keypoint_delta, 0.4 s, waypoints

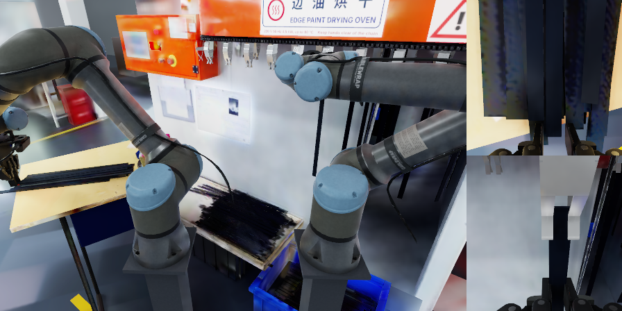R 299 265 942, 55 42 72, 80 -1 -60, 15. L -847 559 896, 0 100 0, 25 0 -97, 24. Camera 577, -1 46 89, 100 2 0

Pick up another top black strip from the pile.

R488502485484501512518501486 L500500500494500523506500477
